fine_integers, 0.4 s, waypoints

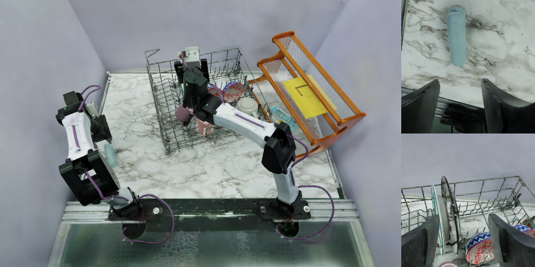R 465 58 347, 100 -1 2, -1 -99 13, 60. L 246 434 147, 25 10 -96, 39 -92 0, 52. Camera -166 47 948, 49 -1 -87, -1 -100 1
46493,5843,34704,21290,1338,21679,5994,24642,43405,14745,-30000,-6161,-4095,5165

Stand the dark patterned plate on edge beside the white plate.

37692,-2102,34066,21740,2384,20232,6046,24648,43410,14756,-30021,-6154,-4073,5236
